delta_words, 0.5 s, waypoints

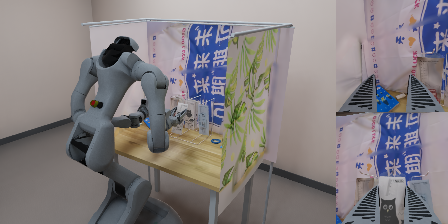R 88 672 1882, 52 -22 82, 84 0 -54, 68. L -89 688 2024, 35 3 94, 94 0 -35, 85. Camera 915, 0 34 94, 100 0 0

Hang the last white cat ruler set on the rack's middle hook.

R right 6 up 10 away 7 tipaway 3 tipright 2 close 4 L right 0 tipaway 0 open 1
